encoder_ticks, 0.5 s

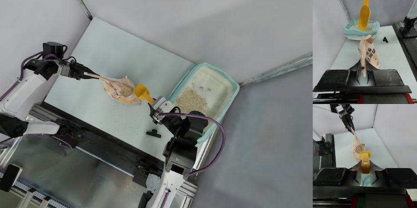R joints 4 92 106 -48 -62 -34, 366 -136 396, 32 91 -26, 95 -31 7, 21. L joints 6 96 78 -37 83 67, 373 184 265, 18 -98 -9, -97 -16 -20, 10. Camera 313 -176 907, 11 4 -99, 44 -90 1
2093,3097,3255,1507,1339,1659,21,2116,3141,2930,1624,2993,2811,10

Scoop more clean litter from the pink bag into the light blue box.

2092,3102,3251,1512,1339,1665,0,2108,3161,2928,1595,3001,2801,0
